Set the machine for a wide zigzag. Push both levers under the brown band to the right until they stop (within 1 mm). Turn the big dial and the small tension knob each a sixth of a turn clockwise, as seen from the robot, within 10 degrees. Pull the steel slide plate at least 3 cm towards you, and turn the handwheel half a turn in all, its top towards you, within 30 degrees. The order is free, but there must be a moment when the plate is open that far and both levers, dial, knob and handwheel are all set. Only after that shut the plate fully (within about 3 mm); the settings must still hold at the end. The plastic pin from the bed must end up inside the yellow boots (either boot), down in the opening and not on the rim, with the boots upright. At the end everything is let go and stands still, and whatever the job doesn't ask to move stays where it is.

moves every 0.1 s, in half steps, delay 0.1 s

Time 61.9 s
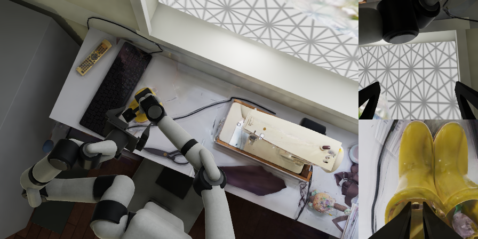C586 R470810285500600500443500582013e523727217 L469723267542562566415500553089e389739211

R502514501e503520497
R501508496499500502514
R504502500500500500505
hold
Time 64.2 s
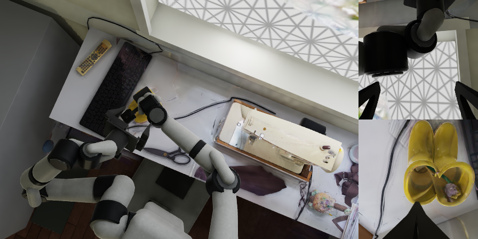C586 R474791283501600502439499579000e535719216 L469723267542562566415500553089e389739211

R550506477506492496500e545472484
R551508475504492495500e542470482
R555498475509488495500
R550500472507488494500
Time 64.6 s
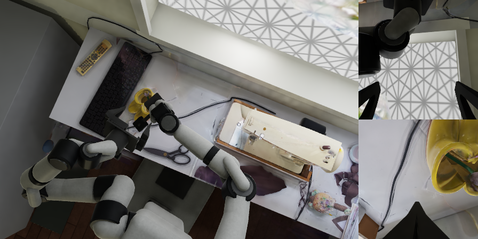C586 R485791277504600507434497575000e546715211 L469723267542562566415500553089e389739211

R559508472507490494500
R559502472509488495500
R552502473507488494500
R557502475507490492500
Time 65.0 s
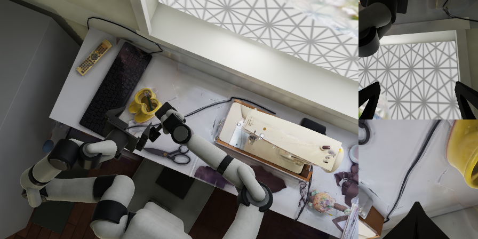C586 R497792271508599511429498570000e555711205 L469723267542562566415500553089e389739211

R557502469509486495500
R552504471506488496500
R557504475507490494500
R557502471509486495500
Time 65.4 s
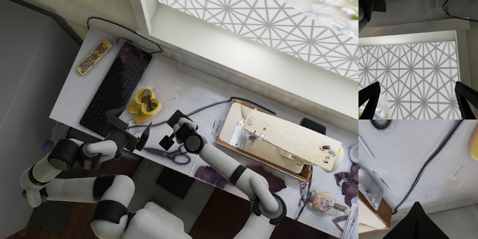C586 R508793266510598517424497565000e562706198 L469723267542562566415500553089e389739211

R549502470507488494500
R556502473507490494500
R555500470509486495500
R552502471506490496500
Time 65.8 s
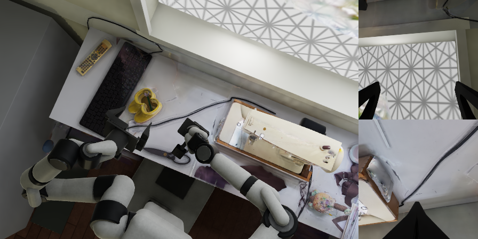C586 R519794259513596523418497557000e568702190 L469723267542562566415500553089e389739211

R555502470506490496500
R555500470509486495500
R551504469505488493500
R552502471505490493500
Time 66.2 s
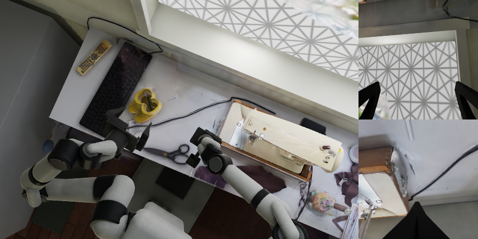C586 R531795253515595528414499552000e572697181 L469723267542562566415500553089e389739211

R552500471508486497500
R550502471506488496500
R556504473507492494500
R553506474509488495500
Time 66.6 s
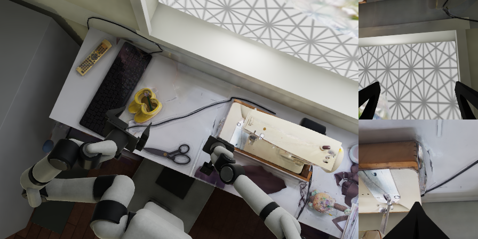C586 R542795249516592535411499545000e574693173 L469723267542562566415500553089e389739211

R545510473505490498500
R548520482506494496500
R553528495510494496500
R541524495506498496500
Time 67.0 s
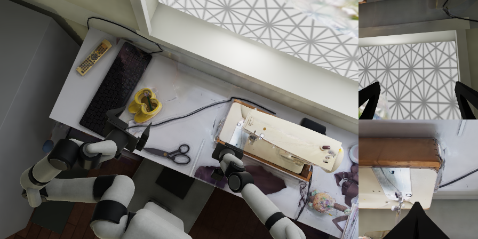C586 R552798245517590541408500538000e575692168 L469723267542562566415500553089e389739211

R534530496505500498500
R525532508509498499500
R525536501505500498500
R513532501
